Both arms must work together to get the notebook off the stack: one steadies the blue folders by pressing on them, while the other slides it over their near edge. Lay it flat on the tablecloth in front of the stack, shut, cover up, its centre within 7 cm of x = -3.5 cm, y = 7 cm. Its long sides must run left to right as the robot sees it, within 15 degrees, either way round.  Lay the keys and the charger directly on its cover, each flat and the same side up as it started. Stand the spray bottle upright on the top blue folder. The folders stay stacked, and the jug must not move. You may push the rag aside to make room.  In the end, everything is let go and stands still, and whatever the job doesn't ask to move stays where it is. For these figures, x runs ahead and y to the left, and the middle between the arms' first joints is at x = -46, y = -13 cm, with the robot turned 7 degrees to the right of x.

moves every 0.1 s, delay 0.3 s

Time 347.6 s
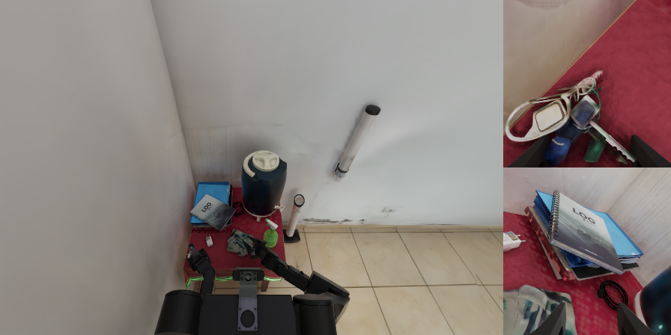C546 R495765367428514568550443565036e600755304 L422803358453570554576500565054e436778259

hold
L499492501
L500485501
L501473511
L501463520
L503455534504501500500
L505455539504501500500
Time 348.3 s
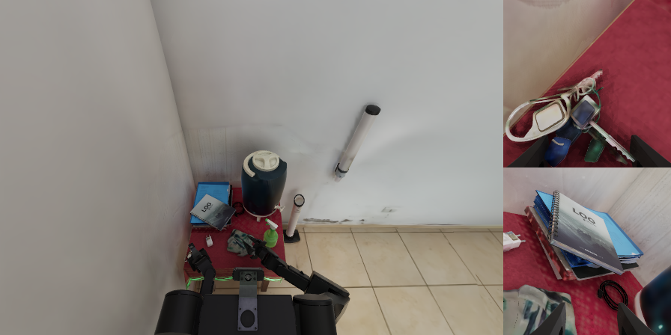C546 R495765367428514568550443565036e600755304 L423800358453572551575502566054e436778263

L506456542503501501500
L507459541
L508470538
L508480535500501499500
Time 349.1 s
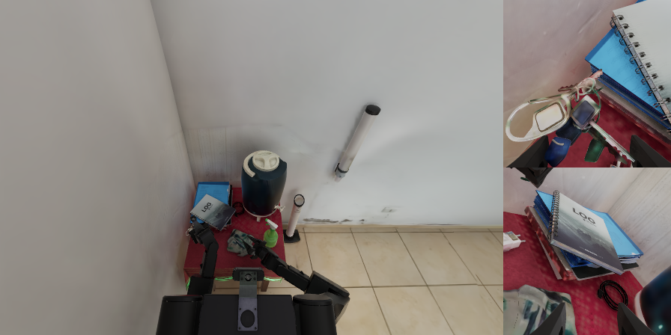C546 R495765367428514568550443565036e600755304 L425773384453569555576500565054e436775293

L513506535499501497500
L509508536
L508509535498499498500
L512510535498500497500
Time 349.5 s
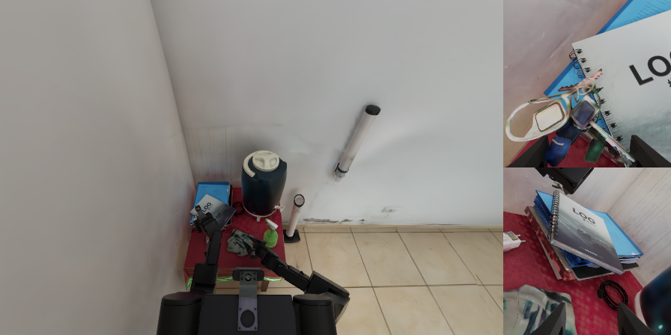C546 R495765367428514568550443565036e600755304 L428770399453568557578501563054e439771305

L513510535498500497500
L511510530498500497500e503482528
L509509520498500497500e499486520
L506508516
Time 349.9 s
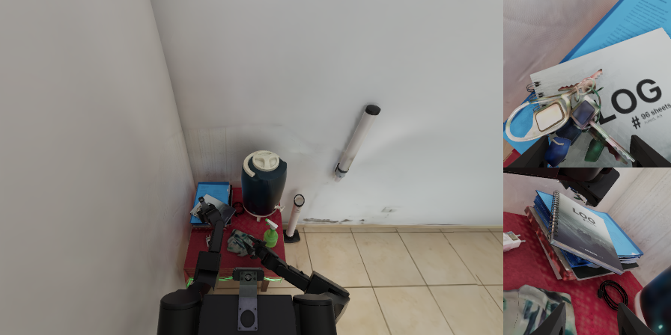C546 R495765367428514568550443565036e600755304 L430771415453567557578501563054e442765317

L501510514
L503511514
L505509511
L505509508e499493509
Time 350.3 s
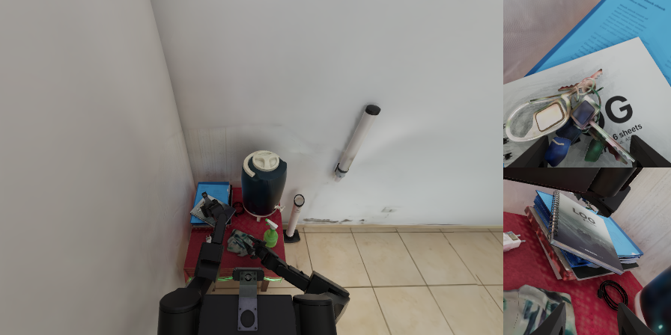C546 R495765367428514568550443565036e600755304 L433773423454569557578500563054e443760324

L507509504499501497500e498496505
L505507503
L499508501
L499511499
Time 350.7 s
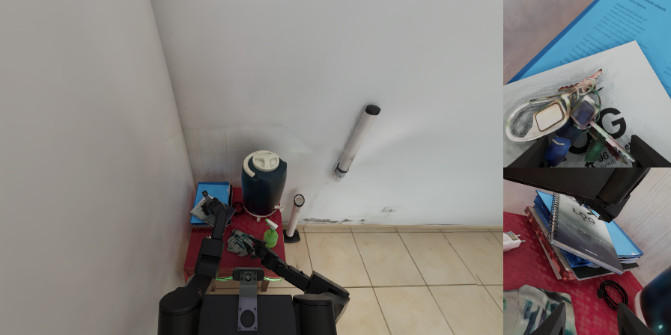C546 R495765367428514568550443565036e600755304 L434776426455570556578499563054e443758327

L499510499
L500508498
L500507498e496499500
L500505498e496499500
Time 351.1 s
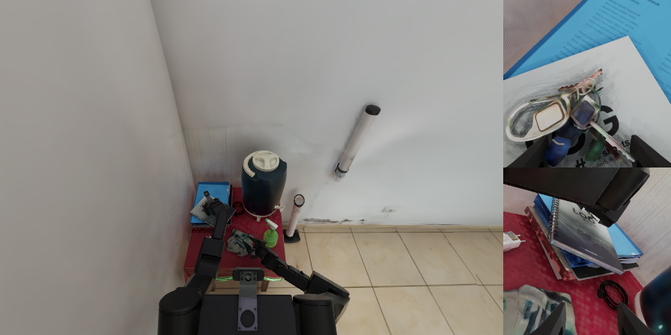C546 R495765367428514568550443565036e600755304 L434778427455569557578500562054e443757328

L498503499
L497502499
L498502499
L498502499
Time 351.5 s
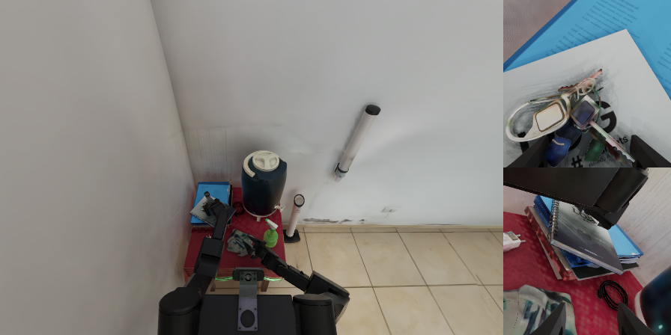C546 R495765367428514568550443565036e600755304 L435779427456570557579499562054e442757328

L498502499
L499502499
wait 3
L500500500500500500522
L500500500500500500522
L500500500500500500514
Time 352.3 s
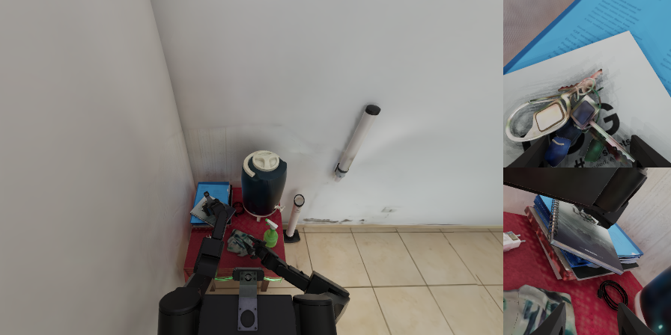C546 R495765367428514568550443565036e600755304 L435779427456570557578499562054e442757328

hold
hold
hold
hold
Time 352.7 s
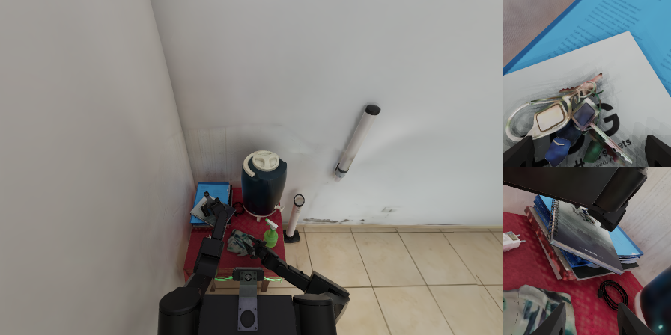C546 R495765367428514568550443565036e600755304 L434779427456570557578499562074e442757328

L501493498
L502486496
L505477489501501501495
L509472482502502500495
L511484472502504500492
L509498465502505500500e486519472
L507506463501505500500e485520468
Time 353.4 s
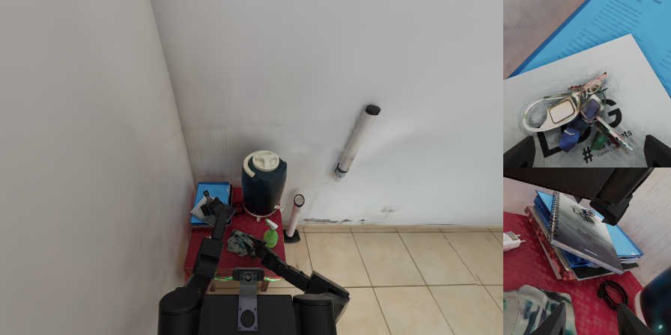C546 R495765367428514568550443565036e600755304 L435774423456571555578500562071e440758327

L507505463501505500500
L509501465502505500500
L511501465502505500500
L509503463502505500500
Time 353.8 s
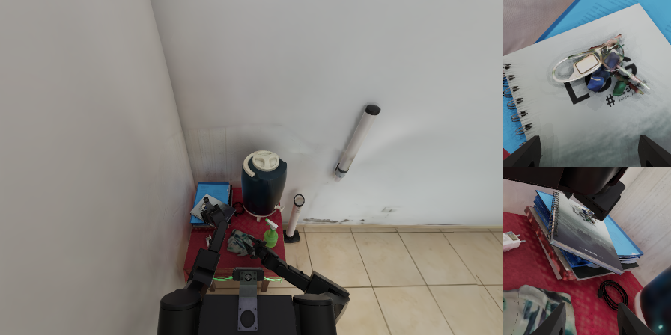C546 R495765367428514568550443565036e600755304 L437774410459571557581500558065e436765317

L509503463501505500500
L508503463501505500500
L509503464501505500500e503514462
L509503462501505500500e505513459
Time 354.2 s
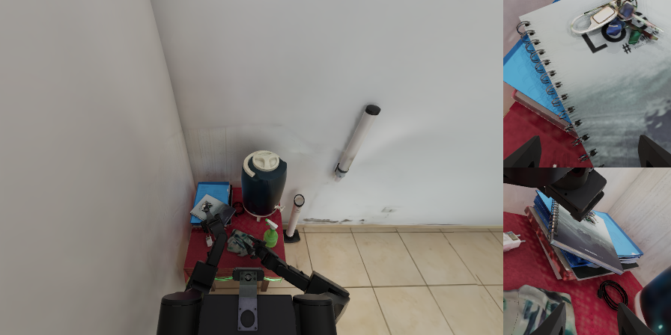C546 R495765367428514568550443565036e600755304 L440776395462570560585500553065e433771302

L510505461501504497500
L510506464501505497500
L509507465501505498500
L508510467500506499500e500505461
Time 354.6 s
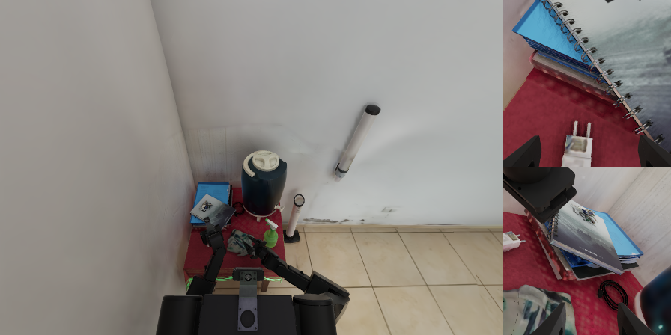C546 R495765367428514568550443565036e600755304 L442779380465570563588501548065e431775288

L506506478500504499500e503503473
L502511490500502498500
L500514499501502499500
L497516498500502500500
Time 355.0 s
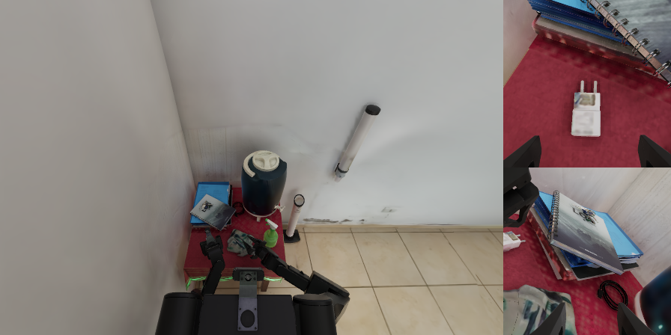C546 R495765367428514568550443565036e600755304 L445782370470570565591501542065e431777276

L496518497
L496517496498501500500
L498510497
L495508499
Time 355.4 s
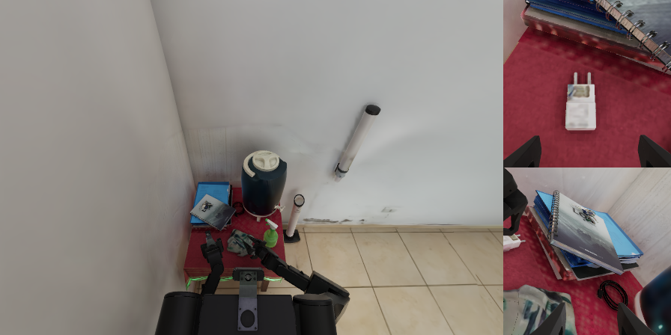C546 R495765367428514568550443565036e600755304 L446785369473568568592498538065e430777272

L495508501499500500500
L496510501
L495508502499501501500
L496509502
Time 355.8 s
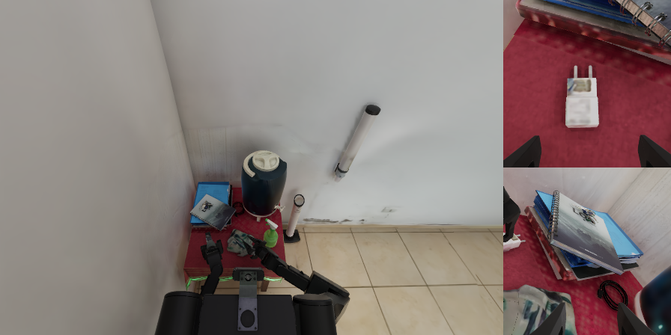C546 R495765367428514568550443565036e600755304 L445789369474569568593498537065e429777271

L495506501
L497503500
hold
hold
